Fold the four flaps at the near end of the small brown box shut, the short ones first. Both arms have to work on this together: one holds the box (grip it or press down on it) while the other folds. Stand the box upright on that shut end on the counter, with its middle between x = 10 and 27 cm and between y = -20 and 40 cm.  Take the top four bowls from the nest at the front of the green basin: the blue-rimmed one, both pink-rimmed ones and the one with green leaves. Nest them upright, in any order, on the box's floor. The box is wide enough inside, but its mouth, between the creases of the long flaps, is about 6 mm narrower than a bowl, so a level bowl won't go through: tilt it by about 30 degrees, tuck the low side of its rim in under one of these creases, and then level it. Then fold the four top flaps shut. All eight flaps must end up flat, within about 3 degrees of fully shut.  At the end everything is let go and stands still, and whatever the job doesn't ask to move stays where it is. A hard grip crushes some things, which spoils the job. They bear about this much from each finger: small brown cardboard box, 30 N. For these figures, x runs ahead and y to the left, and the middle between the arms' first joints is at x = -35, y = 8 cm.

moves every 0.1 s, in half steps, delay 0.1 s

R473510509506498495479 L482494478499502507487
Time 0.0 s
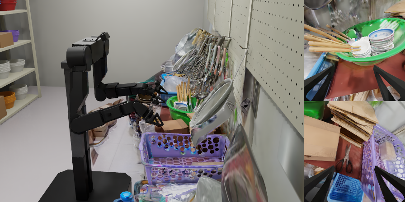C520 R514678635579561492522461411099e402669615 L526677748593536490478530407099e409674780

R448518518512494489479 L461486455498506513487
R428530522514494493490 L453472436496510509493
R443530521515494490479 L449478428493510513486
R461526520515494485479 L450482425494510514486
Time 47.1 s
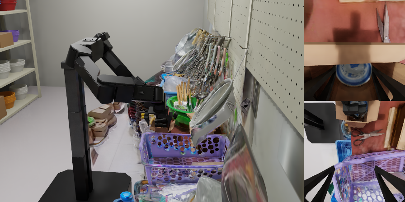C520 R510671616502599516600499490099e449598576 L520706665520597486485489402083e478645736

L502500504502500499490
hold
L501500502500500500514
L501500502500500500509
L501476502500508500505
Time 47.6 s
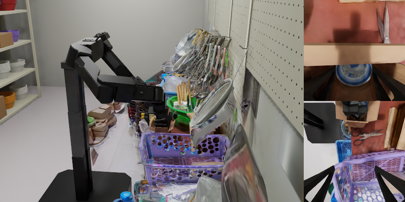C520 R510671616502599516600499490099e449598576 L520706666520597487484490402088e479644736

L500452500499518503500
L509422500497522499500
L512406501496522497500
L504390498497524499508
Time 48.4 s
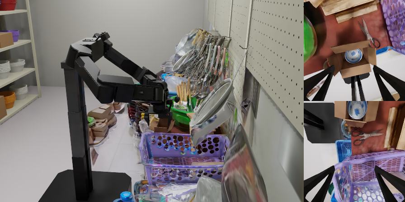C520 R510671616502599516600499490099e449598576 L520678668511598482461488409098e491628746

L505482556503512496500
L500474543499510498500
L490476546496516500500
L495476573498516501500
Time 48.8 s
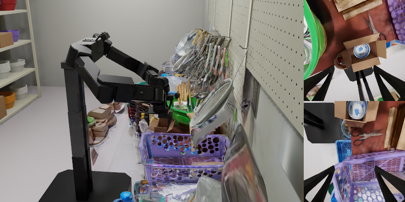C520 R510671616502599516600499490099e449598576 L520675679510598482453489412098e494623758

L506484564e507458566
L508478550497508499500e507452557
L505476554500518496500
L504486577498514501500
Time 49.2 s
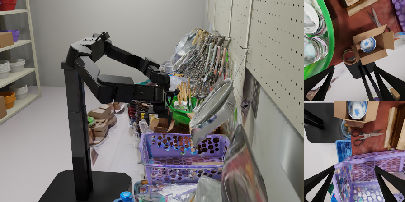C520 R510671616502599516600499490099e449598576 L522672690507598481446488417098e495617771

L506494563
L510492554500506500500e493470551
L507490548496516502500e493464551
L522492577501514497500
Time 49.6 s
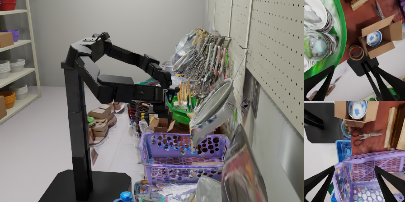C520 R510671616502599516600499490099e449598576 L523672701503598480440486421098e493613782

L517500568
L522506552501504502500
L534504543499512503500
L548502554503504501500e499470519
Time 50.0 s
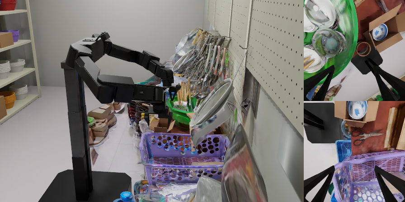C520 R510671616502599516600499490099e449598576 L526671711501598479432485428098e491609790

L565502543e509470500
L575502518
L559504496
L546506480
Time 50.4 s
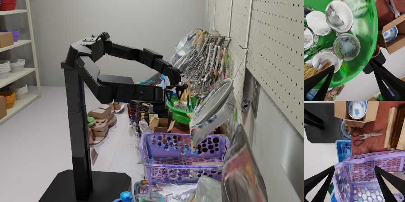C520 R510671616502599516600499490099e449598576 L539672719501598481433486427098e492605789

L537508481
L538508487
L531506491
L518502491
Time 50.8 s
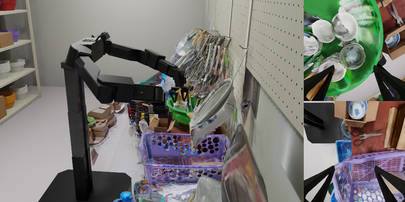C520 R510671616502599516600499490099e449598576 L546674717501598481433486427098e495605783

L508508489
L502512487e506494486
L500516487e505496484
L499514489
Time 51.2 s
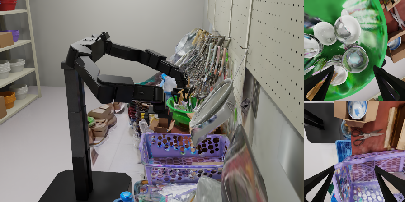C520 R510671616502599516600499490099e449598576 L549676717501598480434486427098e496604780

L501512488
L498514488
L496514488
L494510489
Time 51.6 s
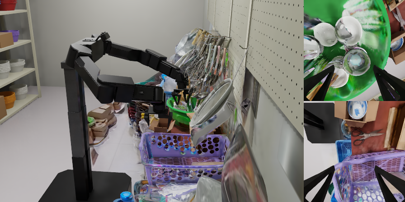C520 R510671616502599516600499490099e449598576 L550677717501598480434486427098e496604779

L492508489
L492508489
L492506489
L491506491
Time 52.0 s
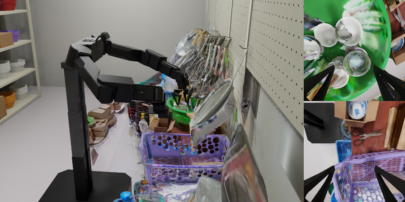C520 R510671616502599516600499490099e449598576 L551677716502598480433486427098e496605778

L493506495
L494506497
L496504497
L496502497
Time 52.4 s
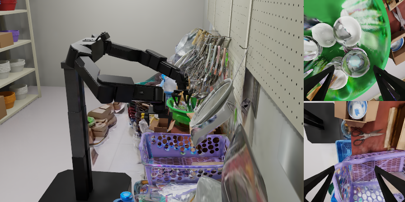C520 R510671616502599516600499490099e449598576 L550678716501598480433486427098e496605778

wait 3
L495520498
L489538497
L485538497
L490524498
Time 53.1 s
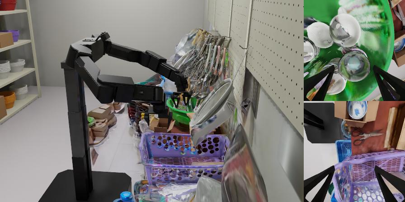C520 R510671616502599516600499490099e449598576 L548683715501598480432486428098e496607777

L504504503
L507498505
L506498503499500498494
L506498503499500498494
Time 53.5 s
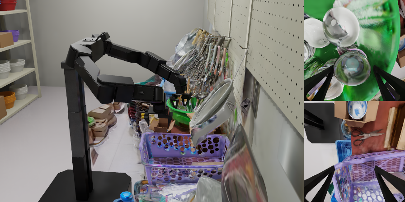C520 R510671616502599516600499490099e449598576 L547685714501598480432486428098e496609777

L505498504500498500489
L505498504500498500489
L504498503500500500489
L503496501500500500489
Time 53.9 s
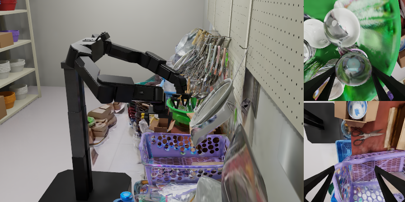C520 R510671616502599516600499490099e449598576 L548685715501598480432486428083e496609777

L503496501500500500489
L502496499500500500494
L500498500500500500494
L500498500500500500494
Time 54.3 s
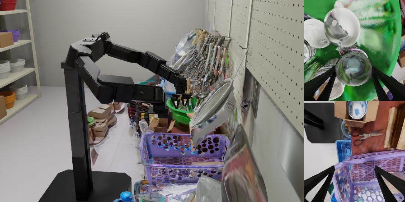C520 R510671616502599516600499490099e449598576 L548685715501598480432486428082e496608777

L500498500500500500504
L503478501
L508456503
L507436501497498495500
L506422495495496491500
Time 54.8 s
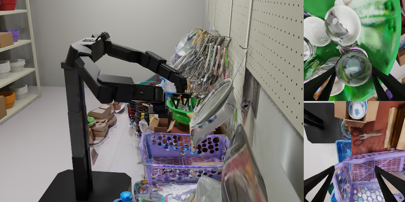C520 R510671616502599516600499490099e449598576 L548682715500598482433486427082e496607777

L474436489492492484500
L449456484491488478500
L428470479493496481500
L422478466491496482500
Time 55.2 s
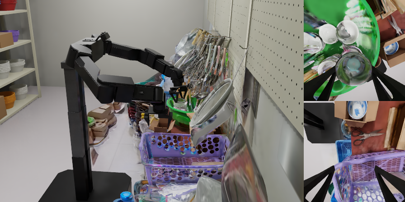C520 R510671616502599516600499490099e449598576 L545671714514597480440492420082e494604784

L422480462489492479500e481538524
L430480469491494482500e482538518
L438488455490492485500
L457490443491486478500
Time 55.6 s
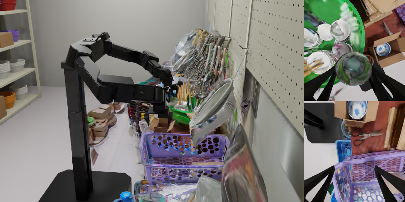C520 R510671616502599516600499490099e449598576 L534668708530593478448497415082e492610787

L457494435492496484500
L452502417491502487500
L467506425492490480500
L469510428492492484500
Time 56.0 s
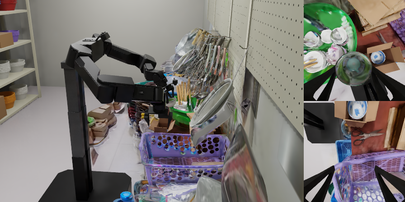C520 R510671616502599516600499490099e449598576 L530666698548585478458501409082e493616778

L462512418493496486500
L472508424493488481500
L474510428494490485500
L474514428494490485500
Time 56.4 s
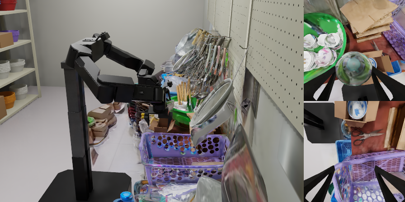C520 R510671616502599516600499490099e449598576 L525666683560577478466500406082e493623762

L484514434496484479500e473554415
L481516438496488484500e470554421
L472546447494490489500
L490544467494490480500
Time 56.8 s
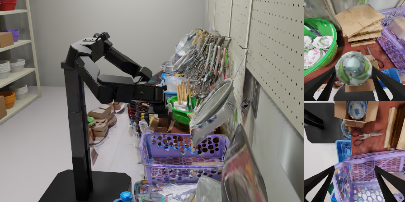C520 R510671616502599516600499490099e449598576 L522668670573565481474501403082e489632746

L488554477496490488500
L491534487497494495500
L496522493497498495500e464542496
L504516500497498490500e463544506
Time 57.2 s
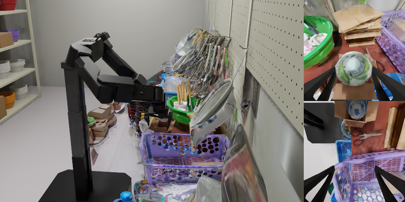C520 R510671616502599516600499490099e449598576 L520675666580557482478501403082e481643741

L494538505498496501500
L490532503500498500500
L499512498498498496500
L501510497497500495500e471528501
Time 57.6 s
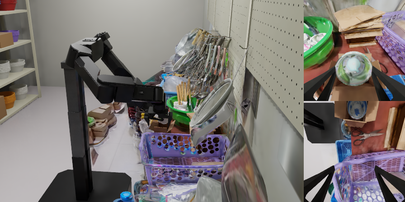C520 R510671616502599516600499490099e449598576 L520680666582555483479501402082e475650742

L496514497e465534502
L489528501496498502500
L496514500
L497504499
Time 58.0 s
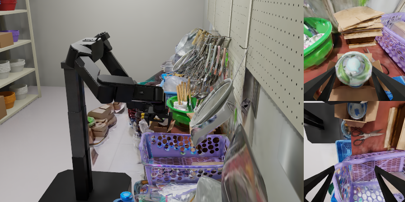C520 R510671616502599516600499490099e449598576 L520682666584552482478501402082e471654743

L500496496
L498498496
L498498496
L498498496
L498498496
hold
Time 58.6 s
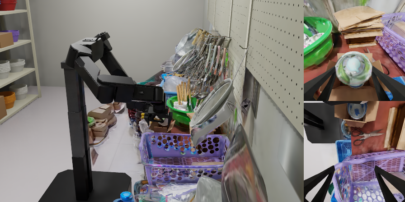C520 R510671616502599516600499490099e449598576 L520683666584552482479500402082e470655742

hold
hold
L499514498
L499526498
L494542501
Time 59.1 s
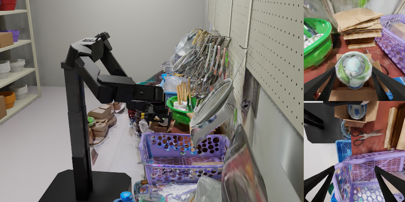C520 R510671616502599516600499490099e449598576 L521683665584550481478500402082e469656742

L495544503
L493534504503498505500
L491528505504498507500
L490522503504500512500
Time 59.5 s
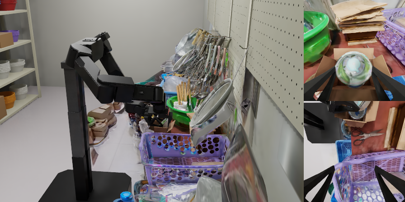C520 R510671616502599516600499490099e449598576 L519690666584552482479501402082e465659742

L488526502504500516500
L496520502505500522500
L503516501506500529500
L517500498508500523500
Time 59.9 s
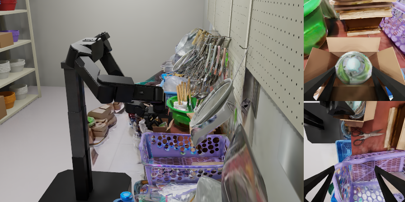C520 R510671616502599516600499490099e449598576 L516697666574566484479500402082e466658741

L522496495508500523500
L517502493507502526500
L514506497509502529500
L517498502506500515500
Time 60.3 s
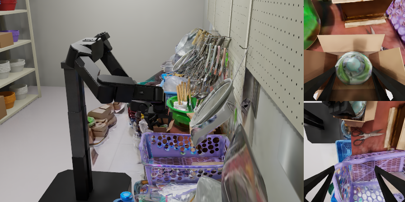C520 R510671616502599516600499490099e449598576 L516700666557581487479499402082e472653739

L522494502505498513500
L510506502507500526500
L519498501508498528500
L517500502509498531500
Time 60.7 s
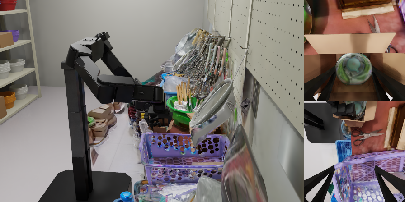C520 R510671616502599516600499490099e449598576 L517701666542590490478500402082e476648737

L515502503509498529500
L514502506508498525500
L511502508505498513500
L510502506
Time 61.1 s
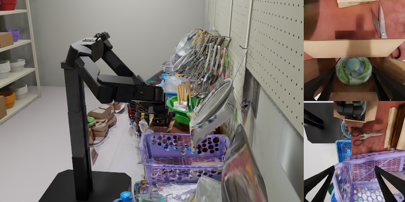C520 R510671616502599516600499490099e449598576 L518702665523597494478500402082e480642734

L507500505
L505500506
L505500506
L505500506
L505502506
L504502507
L503502505503498501490
L503502505
L505502504502500499504
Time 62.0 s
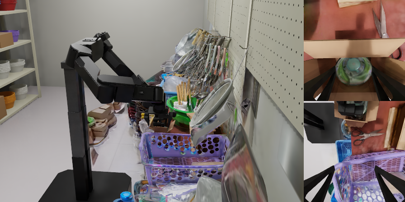C520 R510671616502599516600499490099e449598576 L518702665522597495479500402082e481641733

L503502505
L503502505500500500490
L503502505500500500514
L502500504500500500509
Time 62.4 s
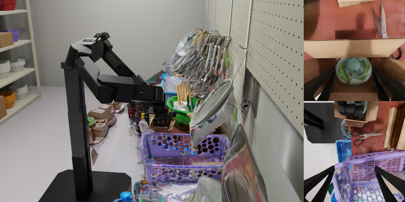C520 R510671616502599516600499490099e449598576 L518702665522597495479500402084e481641733

L501500502500500500505
hold
hold
hold
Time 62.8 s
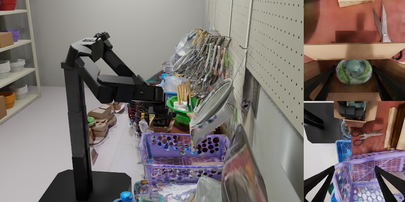C520 R510671616502599516600499490099e449598576 L518702665522597495479500402091e481641733

L501476502
L501456502
L508430498500500496500
L508418494
L506402495497502495508
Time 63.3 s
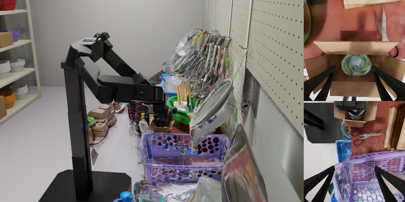C520 R510671616502599516600499490099e449598576 L518694667520598497482501402091e484637734

L506394503497502495508
L513432520496504493506e540438529
L513474529499504494500e527462535
L510500540504502495500
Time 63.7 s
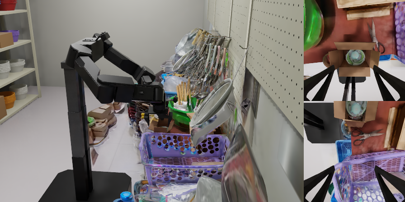C520 R510671616502599516600499490099e449598576 L520679668522598495482499402098e491626737

L496508527
L495504516
L493506513e507490517
L492508515e508488516
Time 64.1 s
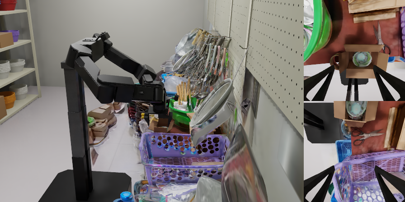C520 R510671616502599516600499490099e449598576 L521680674522598496482500402098e493625742

L505498518
L510490515
L505494513
L501494506
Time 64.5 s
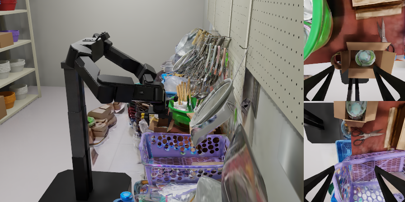C520 R510671616502599516600499490099e449598576 L520681677521598497482501402098e493624745

L500494500
L499494498
L499494498
L499494498
L499494498
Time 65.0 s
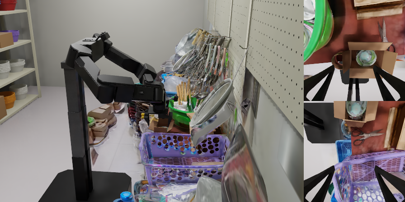C520 R510671616502599516600499490099e449598576 L520681678521598497482501402098e493624746

L502496499
hold
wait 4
L498522501496502484500
L498546501493506470500
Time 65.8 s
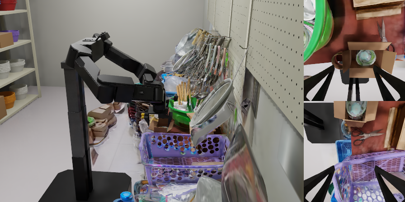C520 R510671616502599516600499490099e449598576 L522680677526596496481501402098e493626747

L473578505492510477500
L466588504493510479500
L472544485497504490500
L475508466
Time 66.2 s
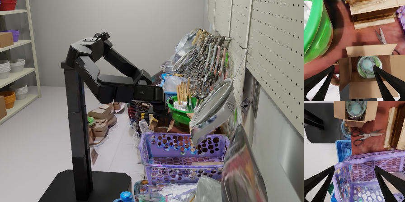C520 R510671616502599516600499490099e449598576 L521691678546588490475502403098e487637749

L487482444
L483478428
L483498437e486510442
L487514446e478518446
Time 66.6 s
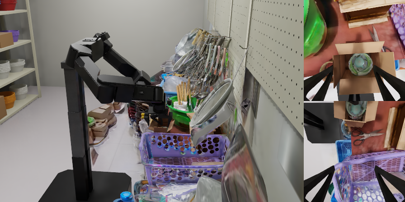C520 R510671616502599516600499490099e449598576 L519688669547588488474501403098e486637743

L482542462498498505500
L477558474501498506500
L481512494502496508500
L487452500501498506500
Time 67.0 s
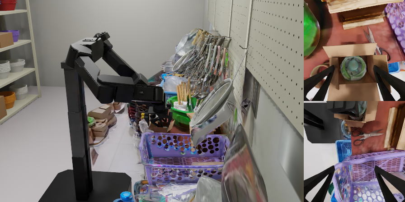C520 R510671616502599516600499490099e449598576 L519693665547588490476501403098e483639737

L494426476
L499430460497504495500
L484486452
L473520435498506501500e470526446
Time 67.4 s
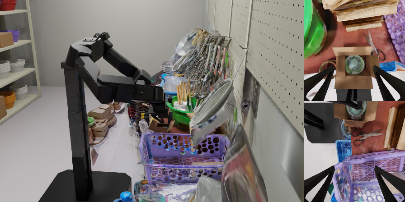C520 R510671616502599516600499490099e449598576 L519682663546588490477501403098e486634736

L477552456e457546461
L478584489500496509500
L490556523502494508500
L494518537502496508500
